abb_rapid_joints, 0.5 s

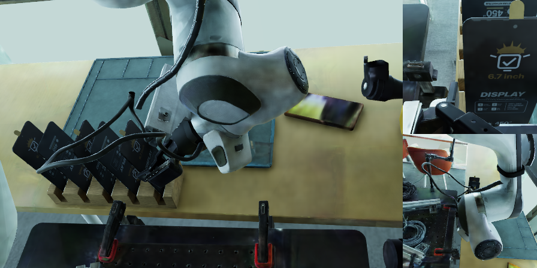R joints 4 28 -13 -135 72 116 18, 433 103 100, -2 81 -59, 100 3 0, 88. Camera -4 -198 714, 61 25 -75, 17 -97 -19
MoveAbsJ [4.2,28.0,-13.1,-134.8,72.4,116.3,18.4], vmax, fine, tool0;
g_MoveTo 88.2;

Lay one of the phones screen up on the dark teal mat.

MoveAbsJ [4.2,28.2,-13.2,-134.4,72.4,115.9,18.4], vmax, fine, tool0;
g_MoveTo 84.2;
